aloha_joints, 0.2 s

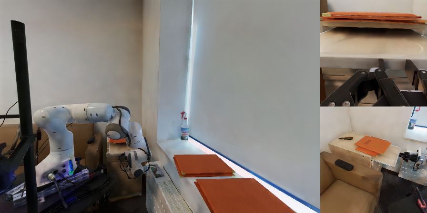R joints -64 84 33 -102 68 123 7, 568 -14 -57, 65 76 -2, 76 -65 -1, 34. Camera -348 -858 546, 86 50 -11, 51 -86 3
[-1.119, 1.458, 0.573, -1.775, 1.180, 2.152, 0.124, 0.40]

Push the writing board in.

[-1.020, 1.534, 0.623, -1.684, 1.225, 2.178, 0.114, 0.40]
